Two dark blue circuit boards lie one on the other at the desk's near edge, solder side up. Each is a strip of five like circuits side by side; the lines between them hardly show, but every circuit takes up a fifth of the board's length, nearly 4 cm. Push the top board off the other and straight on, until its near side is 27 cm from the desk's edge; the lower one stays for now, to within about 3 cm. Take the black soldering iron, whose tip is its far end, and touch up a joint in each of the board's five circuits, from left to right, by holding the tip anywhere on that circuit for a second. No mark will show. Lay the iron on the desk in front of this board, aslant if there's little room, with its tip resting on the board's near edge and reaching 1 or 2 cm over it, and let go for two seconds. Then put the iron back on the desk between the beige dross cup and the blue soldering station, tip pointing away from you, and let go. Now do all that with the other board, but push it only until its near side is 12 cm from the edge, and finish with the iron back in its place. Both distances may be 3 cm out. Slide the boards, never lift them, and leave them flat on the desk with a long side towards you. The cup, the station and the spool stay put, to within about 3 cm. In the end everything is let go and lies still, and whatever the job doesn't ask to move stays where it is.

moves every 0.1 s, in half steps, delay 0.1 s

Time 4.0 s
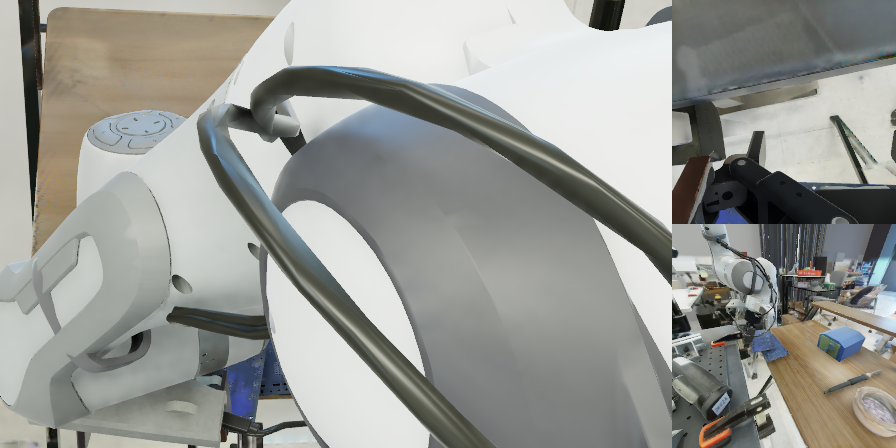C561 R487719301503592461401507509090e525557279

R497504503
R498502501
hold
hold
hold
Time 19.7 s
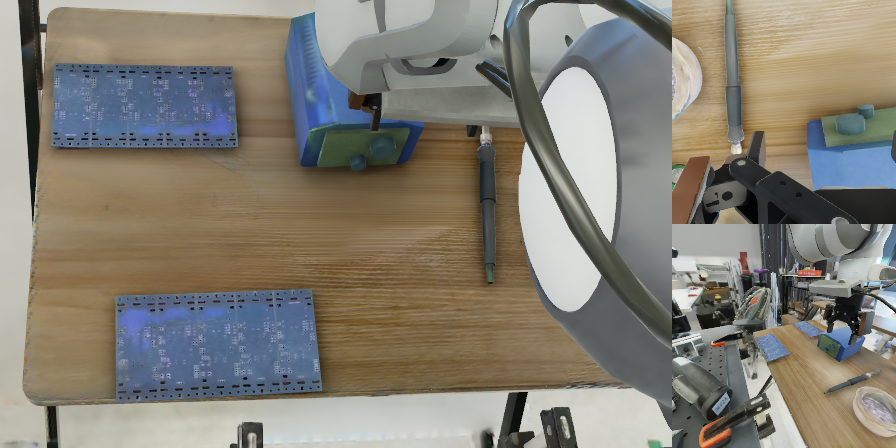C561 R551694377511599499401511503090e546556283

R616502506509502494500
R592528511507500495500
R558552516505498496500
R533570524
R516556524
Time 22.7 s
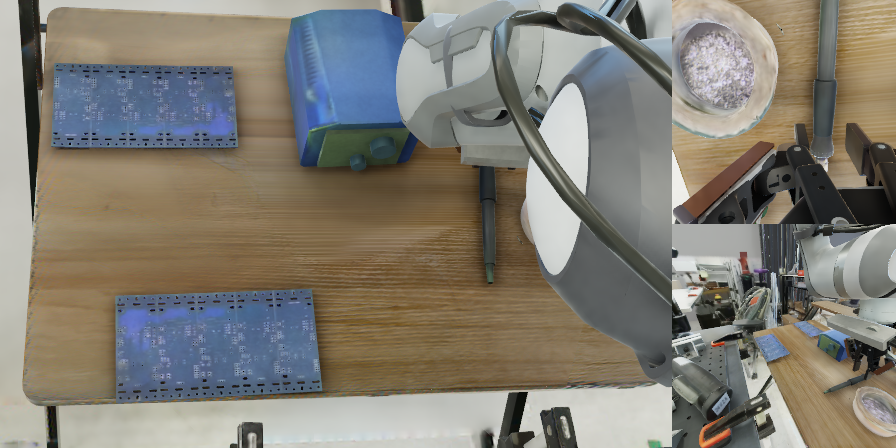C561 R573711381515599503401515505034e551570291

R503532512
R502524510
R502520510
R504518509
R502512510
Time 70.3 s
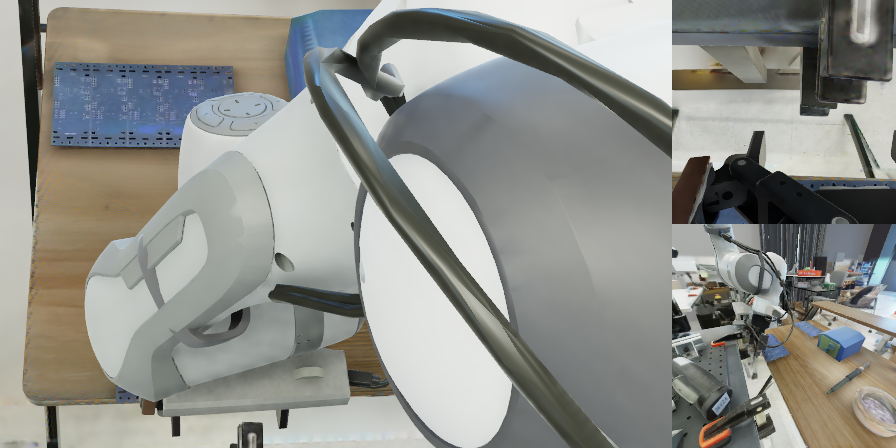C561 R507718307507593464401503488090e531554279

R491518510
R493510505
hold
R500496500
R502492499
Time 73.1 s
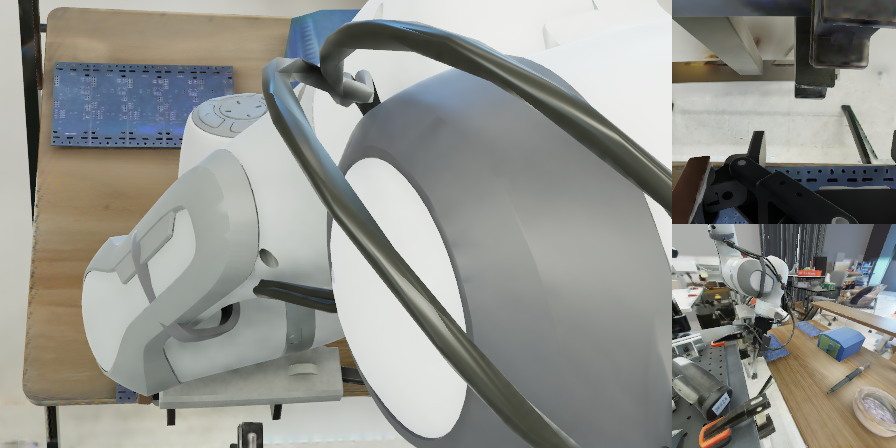C561 R505720310505594466401502489090e530556280

R500506526511500500500
R498508529511500500500
R499512530513498499500
R500514532513498499500
R500516528511498500500
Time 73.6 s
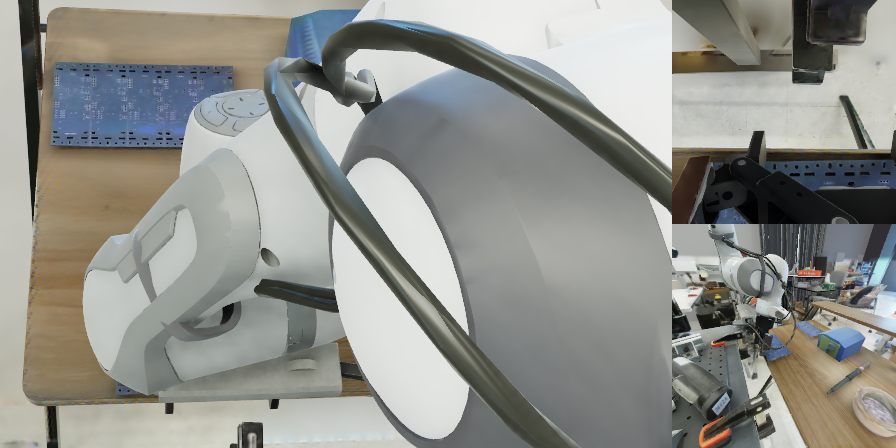C561 R505720313504595470401501490090e530556280

R502518521508498499500
R502518516507498497500
R501518514506498498500
R501518514506498498500
R501518514506498498500
R501518514506498498500
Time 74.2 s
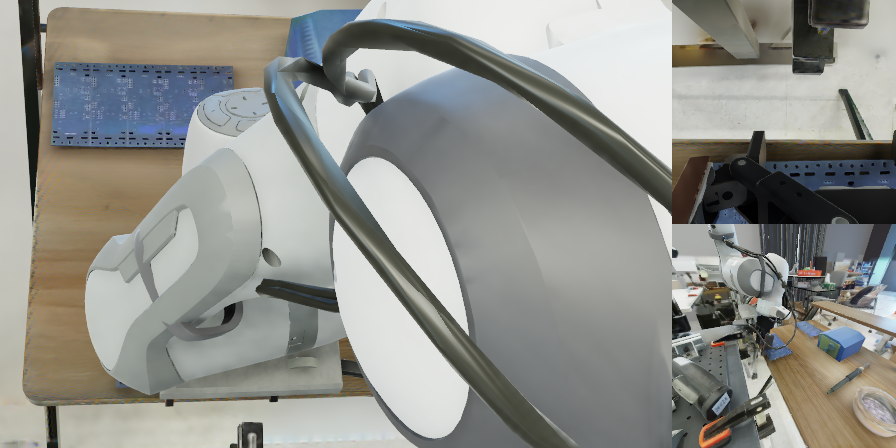C561 R505720314503596472400501490090e530556280

R501518513506498498500
R500516506
R500514504
R499508503
R500508504
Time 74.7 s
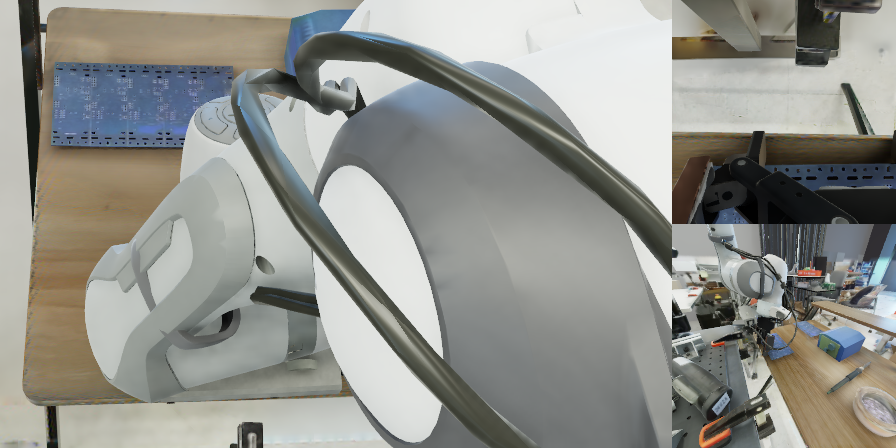C561 R505721316504597474401501489090e529557280

R499508509
R500510515
R498512527500502500500
R498516538501504502500
R496520545
R497524546
R497522546499504503500
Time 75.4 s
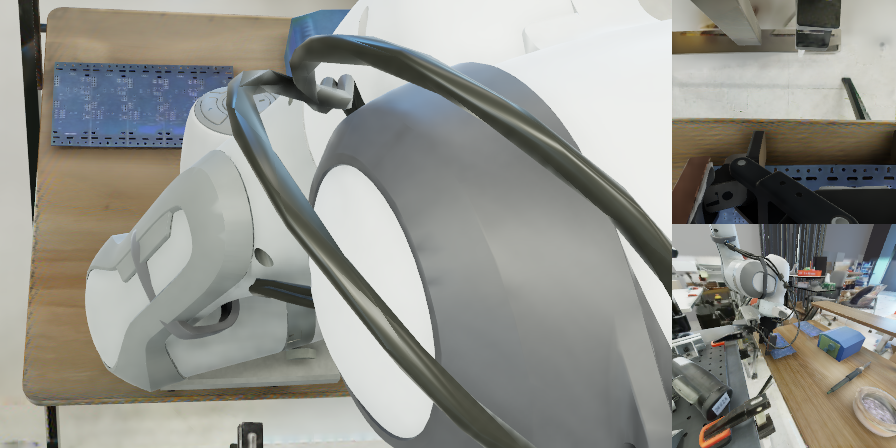C561 R505721319504597476401501490090e529558281

R498518548e511530522
R496522555500504504500
R496518555500504504500
R496512551e515530522
R494510561498504505500
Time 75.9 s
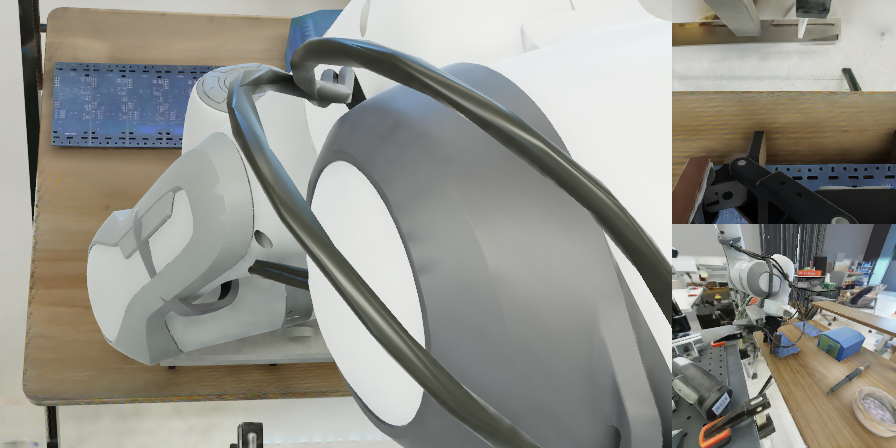C561 R504721325503597477400501491090e529559282

R496514555
R496516549
R492512546497500503500e510530520
R492510555
R492508550e510530520
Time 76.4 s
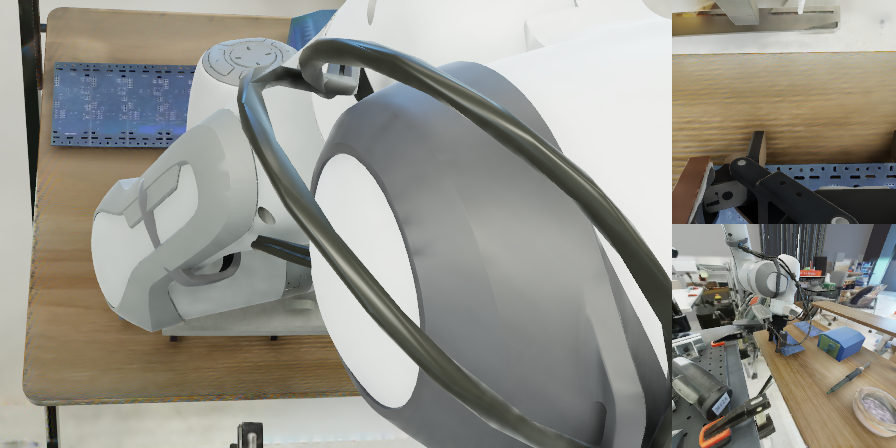C561 R504721331503598478400501492090e529561283

R490512558
R493514548
R497518536
R497522525
R498524522
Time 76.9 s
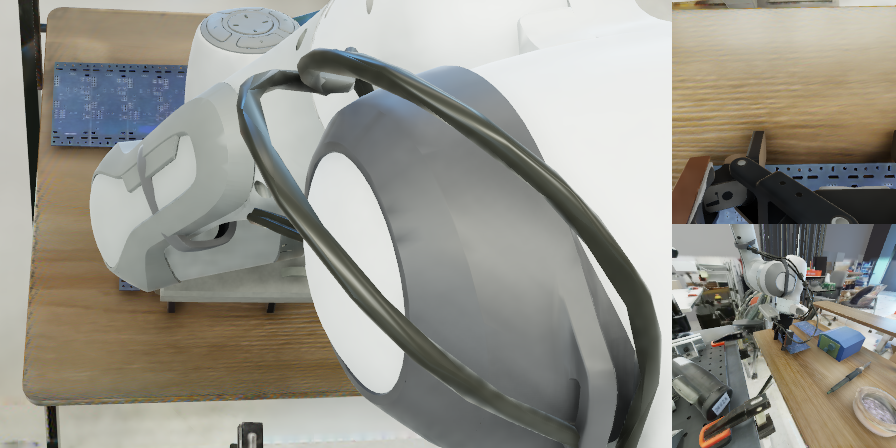C561 R503721338502598478400501493090e529564285

R499522524
R498518529
R498516529
R500516526e508526516
R499516524
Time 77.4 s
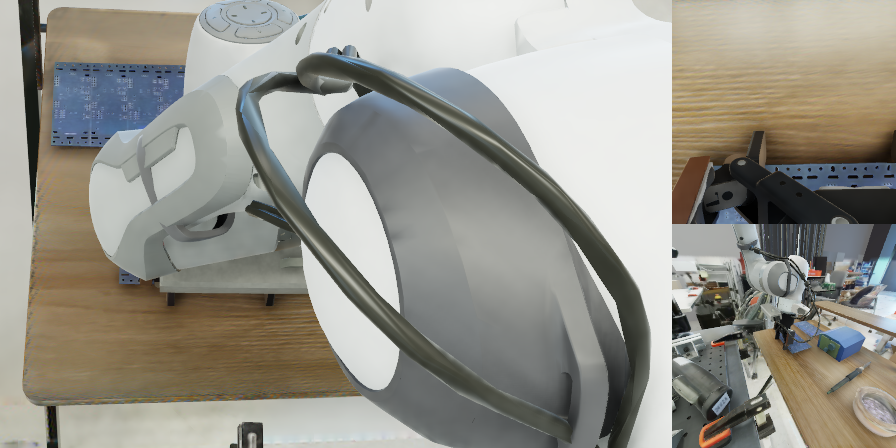C561 R503721340503598478400501493090e529565285

R499516520
R499516513
R500500500500500500500
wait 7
R503472492
R507444484
R518400486
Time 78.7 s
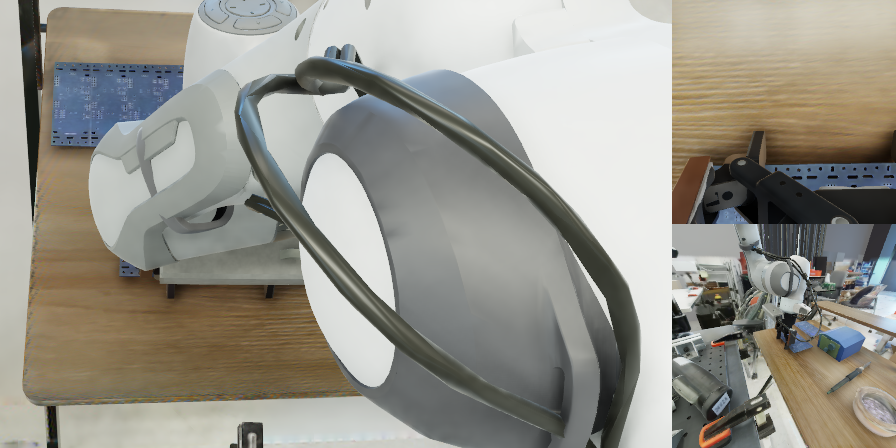C561 R503721341503598479400501492090e530564285

R529356486
R562346504506500500500
R592352515511498500500
R619390530516496502500
R634430540520496503500
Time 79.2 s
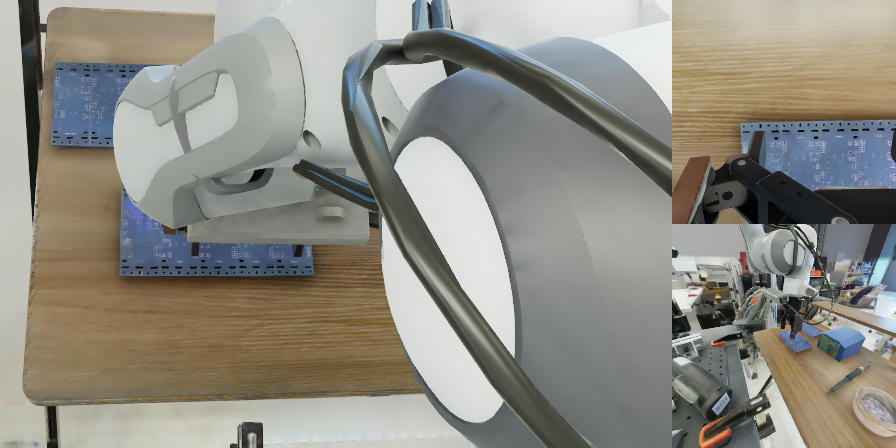C561 R510703346503599485400501493090e534553279

R636460551526494505500
R634476557526494505500
R629480561526494505500
R626476564527494502500
R623476567527494502500
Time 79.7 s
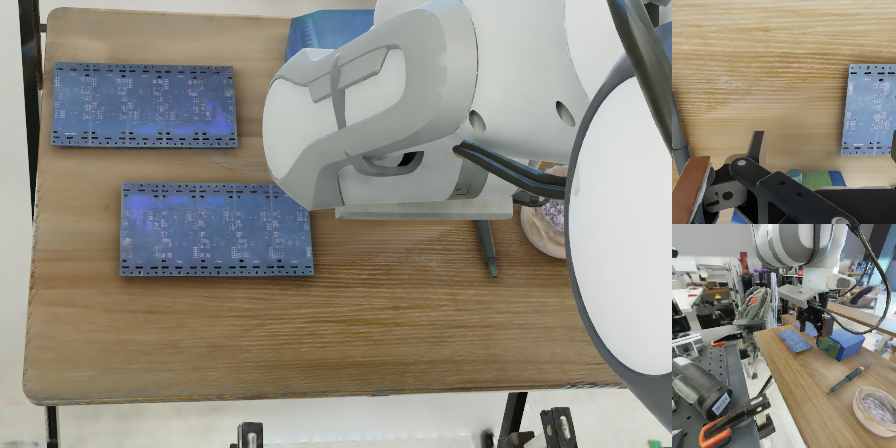C561 R536697360501600503400501491090e546548277

R622478570527494504500
R620486571526492505500
R616494575526494507500
R593520571522496506500
R569546572516498507500
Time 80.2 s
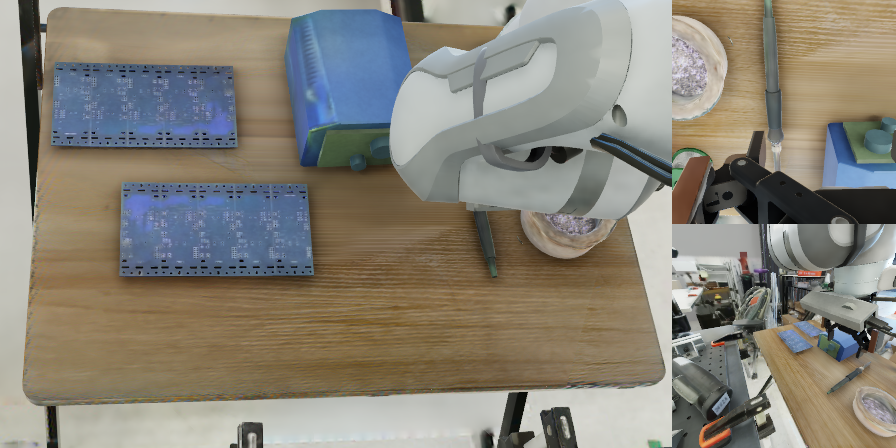C561 R561694372500598522401503487090e557550279

R537568561509498505500
R513580555504498505500
R498560544
R494534533
R497508525
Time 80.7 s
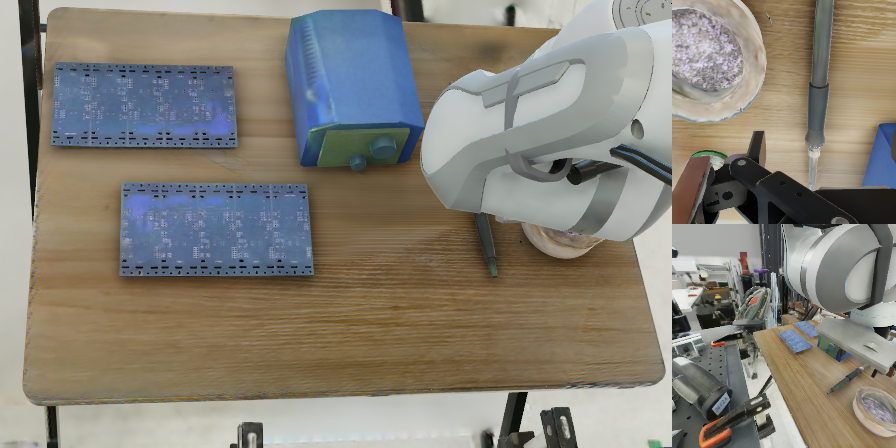C561 R568706379499596526401502486090e564560285

R497492520
R498486516
R499488513
R498492507
R499496503
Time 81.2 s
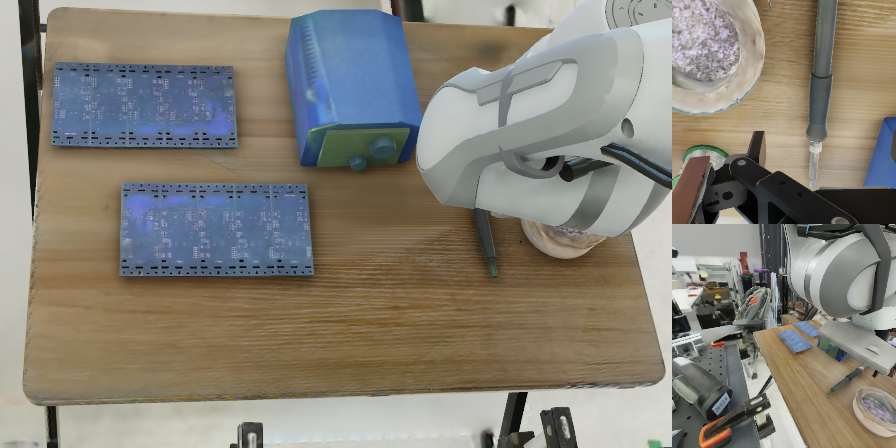C561 R568706382498596528401503486090e565563286

R501498497
hold
hold
hold
hold
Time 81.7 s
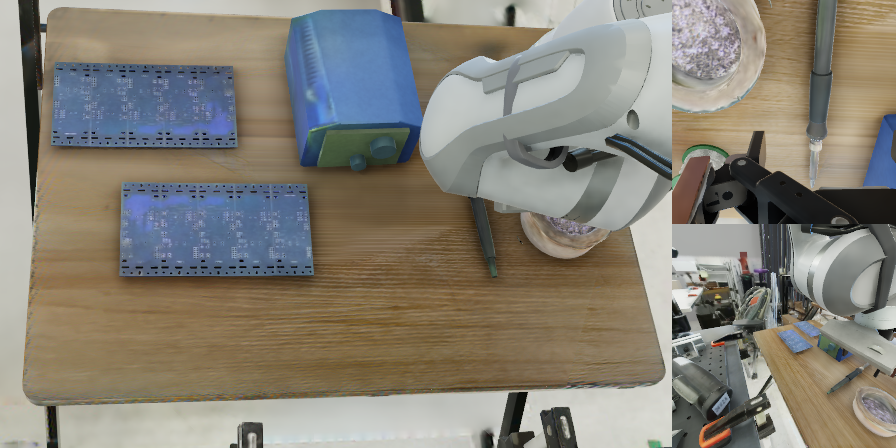C561 R568706382497596527401501486090e565563286

hold
R498510501500500500460
R498522501500500500460
R499534503500500500460
R500544504500500500462
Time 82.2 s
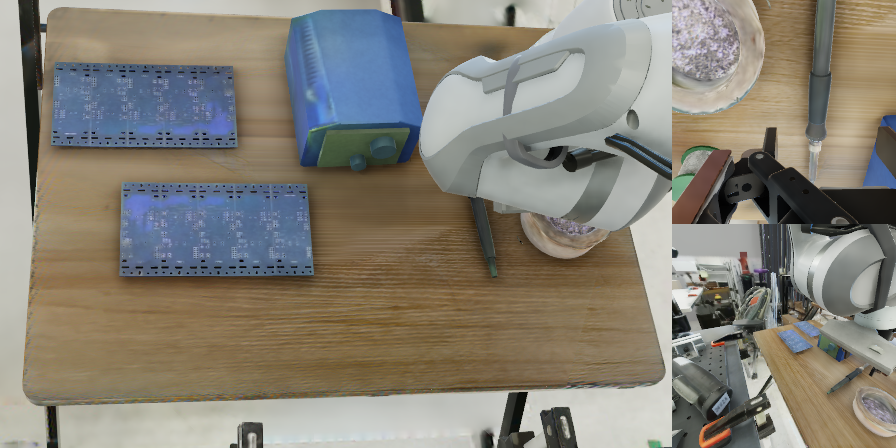C561 R568707382497596526401501486066e565563286

R500548506502500499478
R503550512502500499486
R501544514
R502540516
R504532516506500498500
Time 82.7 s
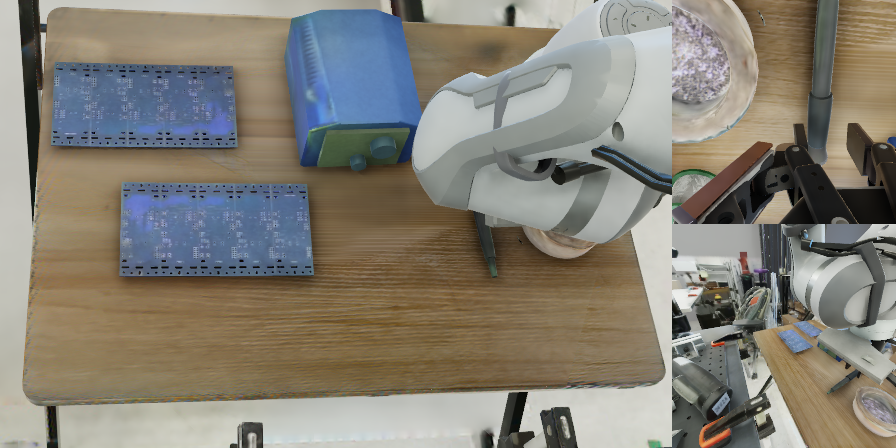C561 R567713381496597524401500486035e566567288

R503528514506500498500
R503524512506500498500
R503524512
R503520512
R503516512
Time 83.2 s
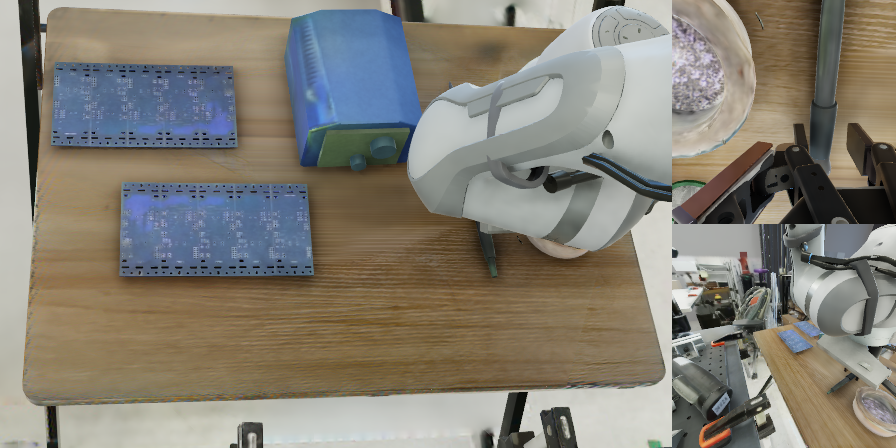C561 R567716381496597525401500486035e566570289

R503512512
R503510512
R504510509
R502508506
R501506504
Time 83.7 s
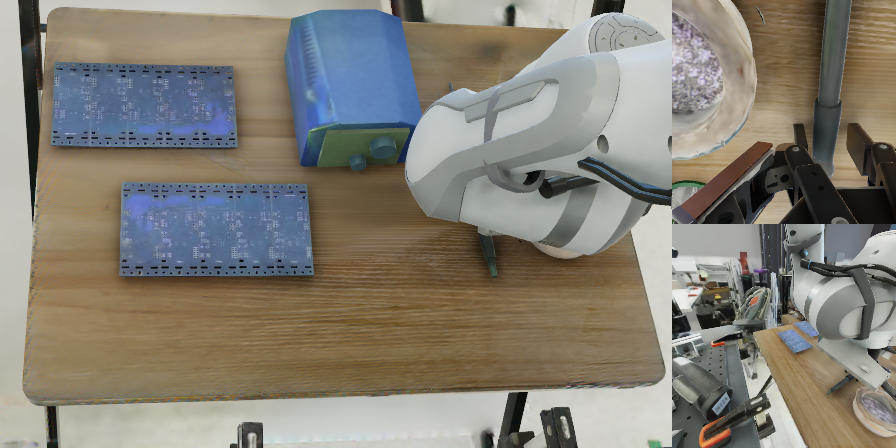C561 R568717382497596527401500486035e566571290

hold
hold
hold
hold
hold
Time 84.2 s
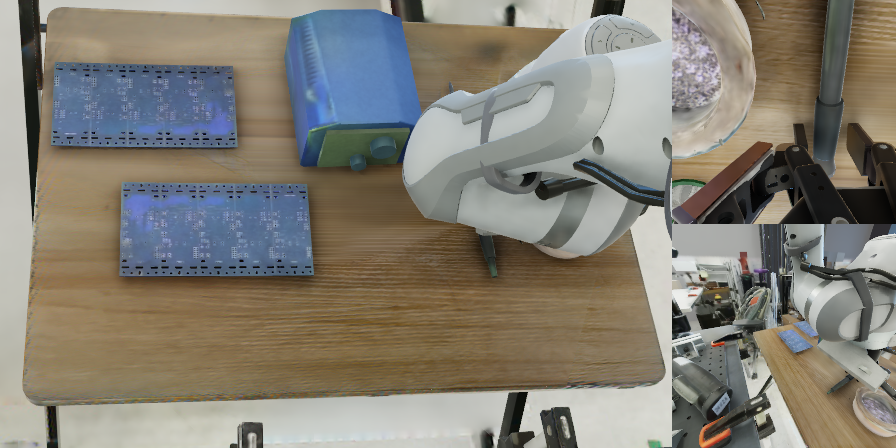C561 R568718383497596527401501486036e566572290

hold
R501500497
R501500497
R501500497500500500464
R501500497500500500464
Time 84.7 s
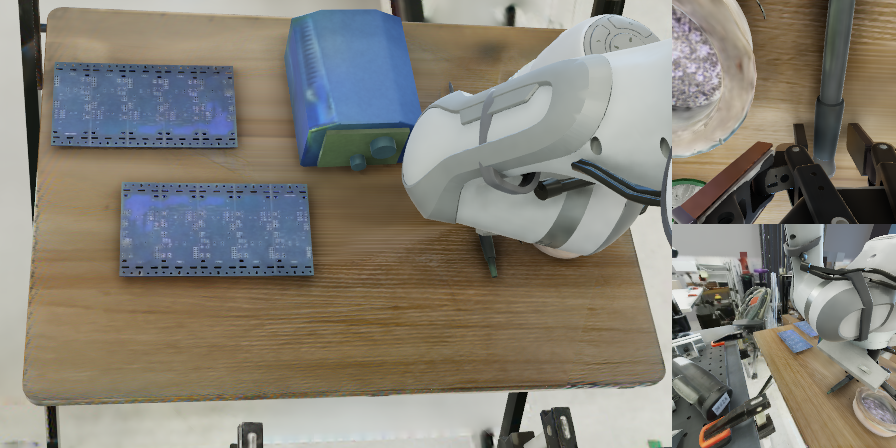C561 R568718383497596527401501486035e565572290

R501500497500500500465
R500502494498500501481
R500502494498500501483
R500502494498500501483
R500502494498500501483
R500502494
R500502494
R500502494
R500502494
R500470489
R500438485
R501396465
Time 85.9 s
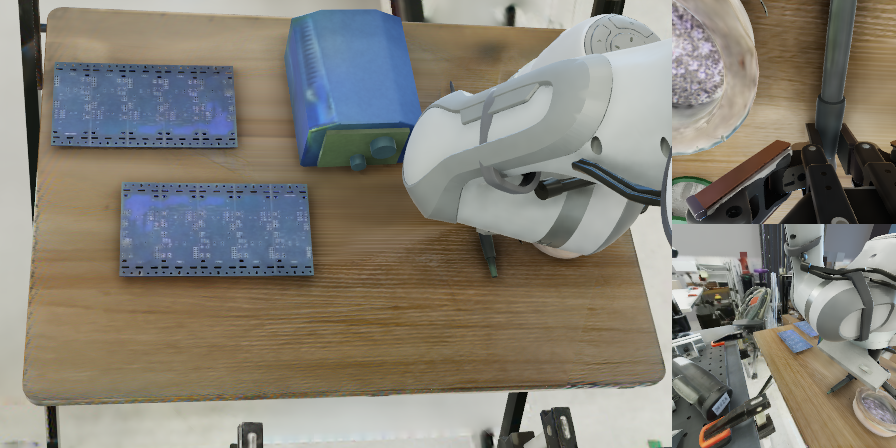C561 R568717383497596528401501486017e565571289

R503358443
R500332418
R493322400494498502490
R453352385487490499490
R414386379479480495490
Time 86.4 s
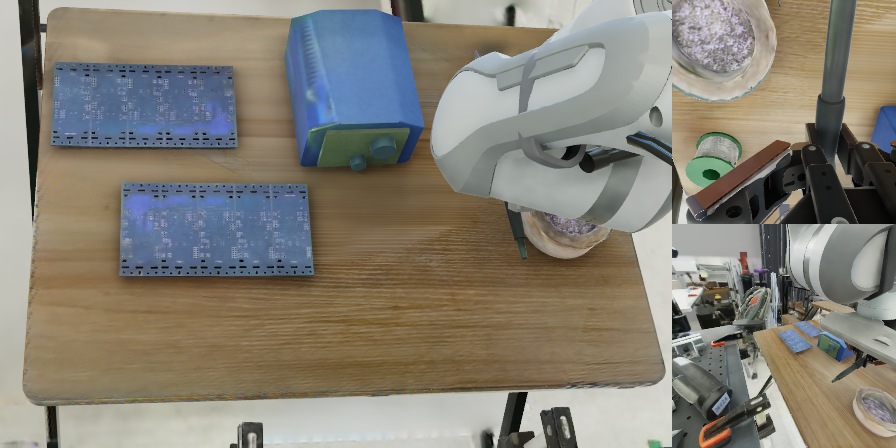C561 R569698379498596528401502486017e564556282

R379430384475470491490
R357462395471468488490
R357480404473468485490
R361488411473466485490
R370488416473466485490
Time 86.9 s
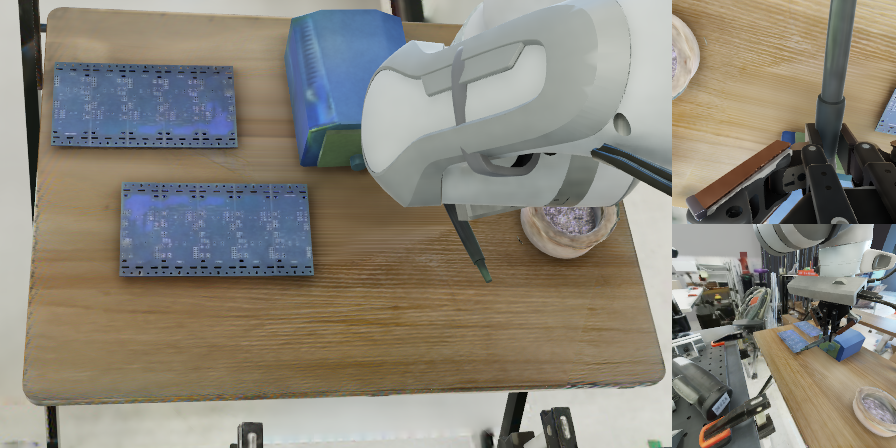C561 R546689363499599512406504466017e554543273

R378486419472466483490
R382482424474468482490
R378480432474468482490
R374480436474466484490
R371482439474466484490
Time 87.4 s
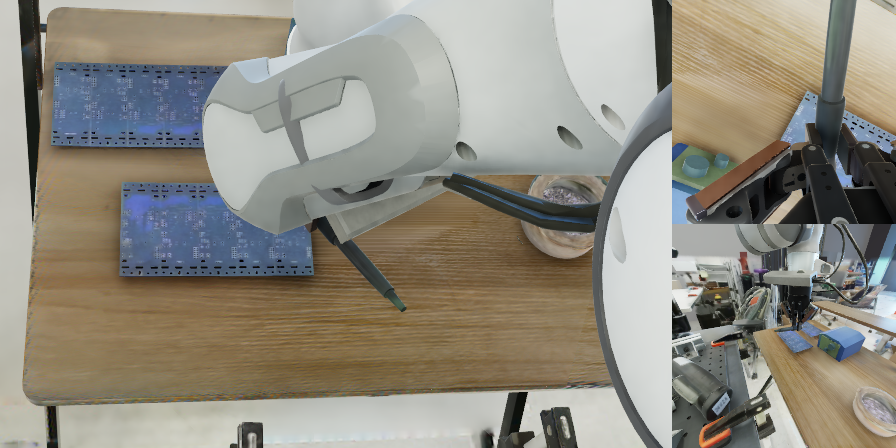C561 R520690348508600494417503444017e542543271

R388506450477470485490
R403534461482476488490
R440564479488484492490
R471582492493492494490
R493562503496498495490
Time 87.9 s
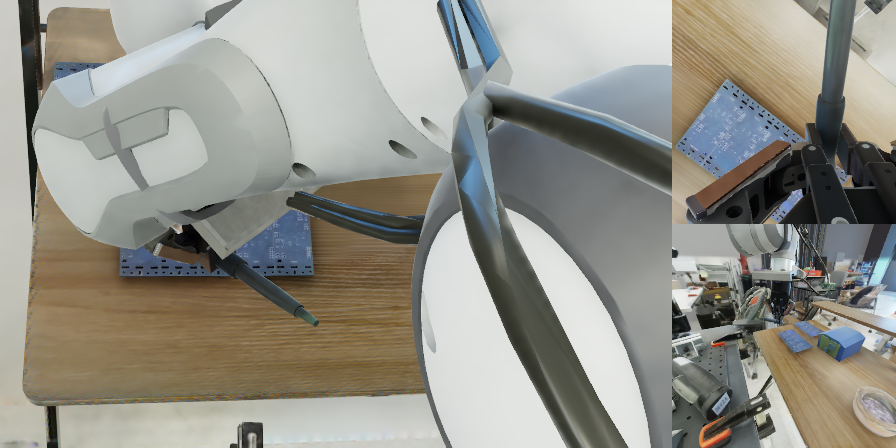C561 R500693338516597484428501430017e532546273

R502536510
R501508514
R499492513
R499486509
R500486506
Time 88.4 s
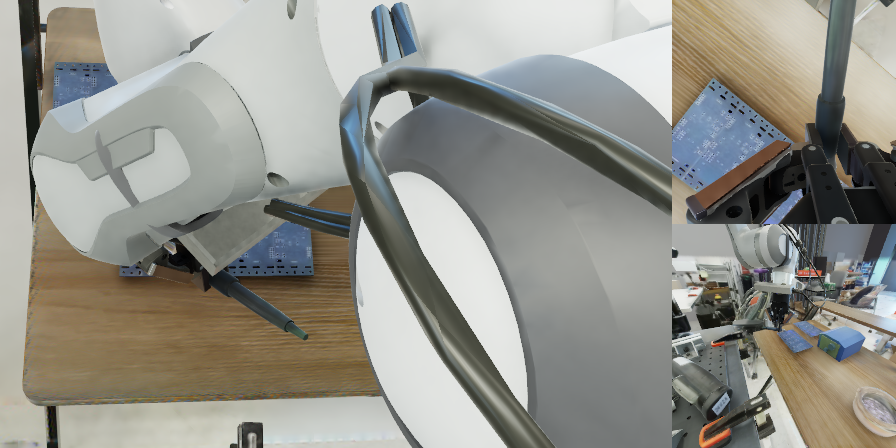C561 R500701338518597482429500430017e530552277

R501488502
R499490498
R500490496
R500492494
R502492495
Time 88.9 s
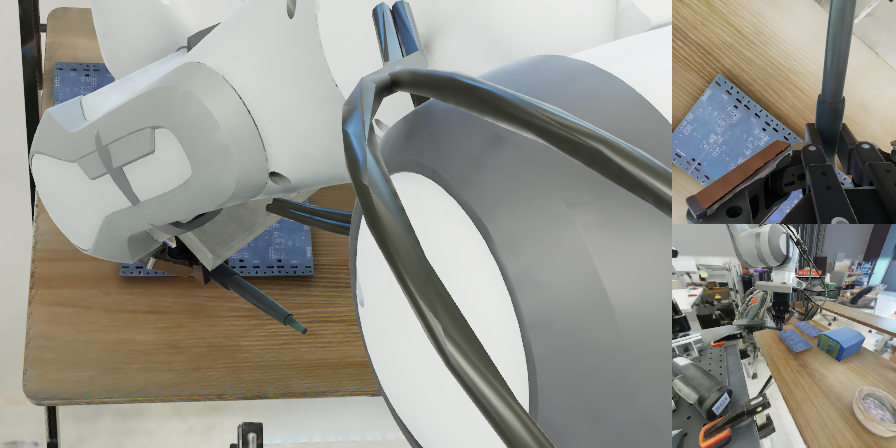C561 R500700339518597484429502430017e531552277

R503494492
R504496494
R503498492
R502500493
R502502493
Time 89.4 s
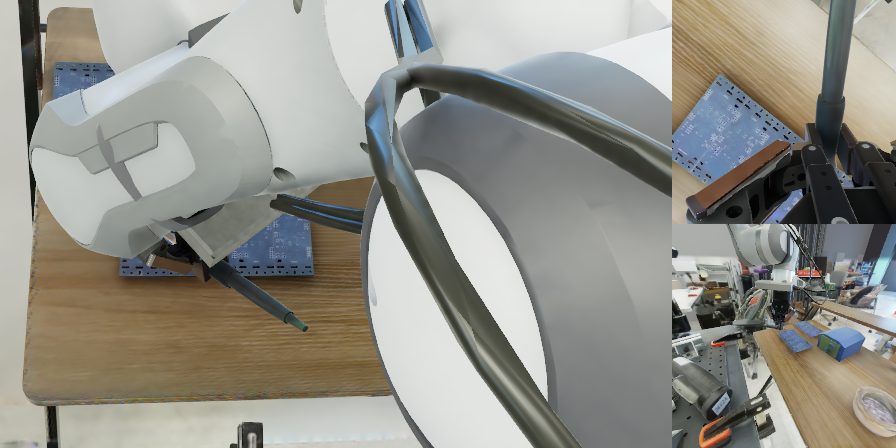C561 R500699339518597483428502430017e531551277

R500500496
hold
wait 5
R500514500
R502528499
R504538499
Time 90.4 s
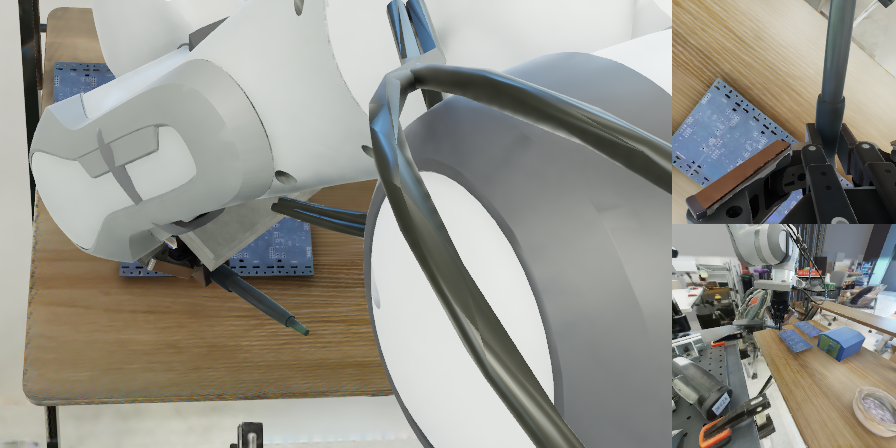C561 R500699338518597483429501430017e531551277

R504546500
R503542503
R503536507
R502528510
R503522512
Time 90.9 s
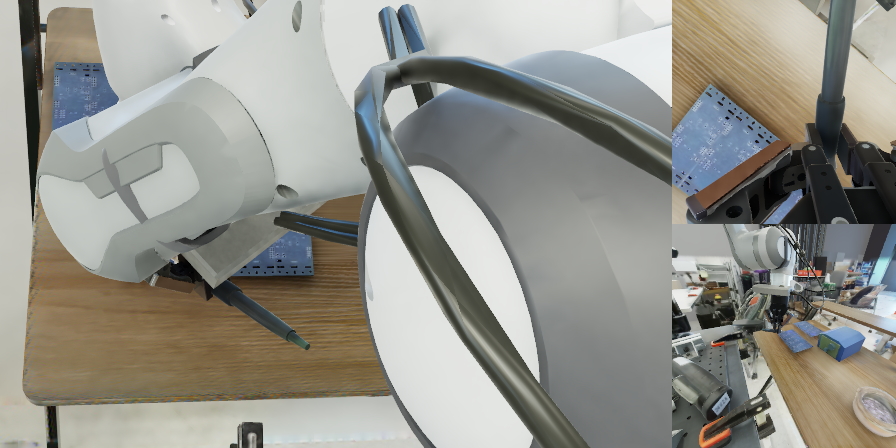C561 R500703336518597483429501430017e531552278

R501520513
R501518513
R499514509
R497510510
R495506510
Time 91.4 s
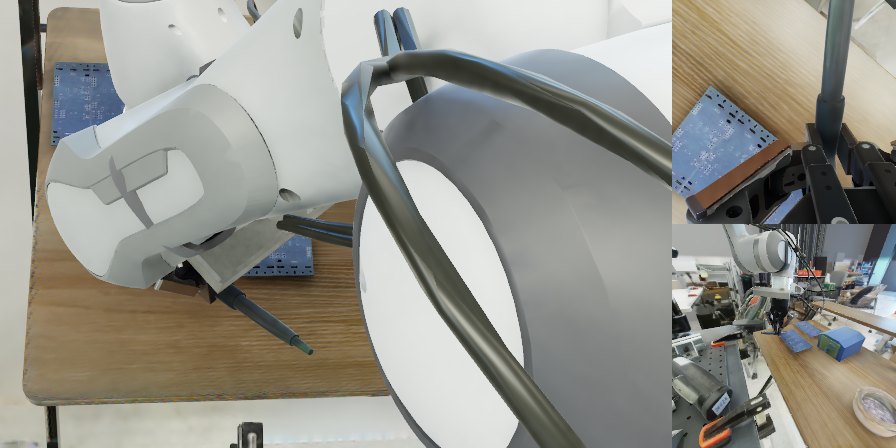C561 R501705337518597483429501430017e531553278

R495504509
R495502504
R498500501
hold
R501498497
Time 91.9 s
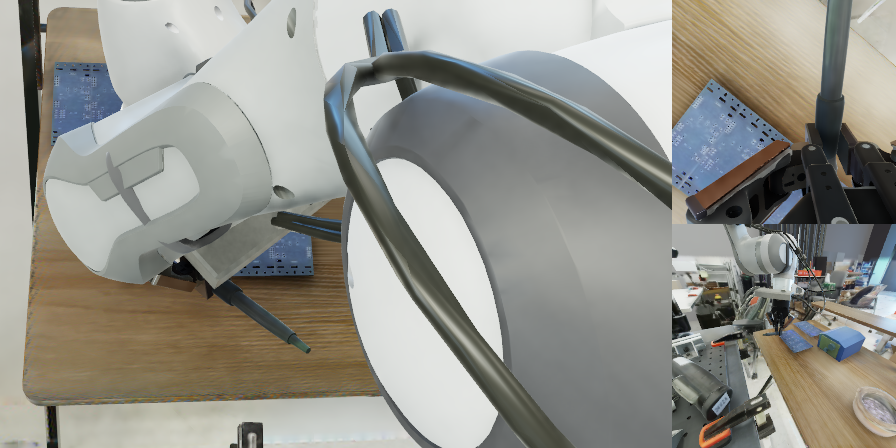C561 R501706338518597484428501430018e531554279

R503498497
R503500497
R510478498
R518456497
R546456501495500498490
R574460501491500495490
R566486498492498497490
